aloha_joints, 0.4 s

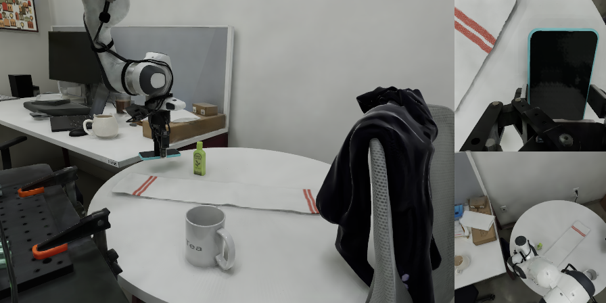R joints 41 56 -7 -94 10 148 39, 544 375 52, -1 0 -100, 18 98 0, 71. Camera 100 -524 404, 61 72 -32, 77 -63 5
[0.716, 0.976, -0.121, -1.636, 0.171, 2.591, 0.689, 0.81]

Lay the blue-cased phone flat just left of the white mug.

[0.715, 0.983, -0.120, -1.624, 0.172, 2.594, 0.690, 0.35]
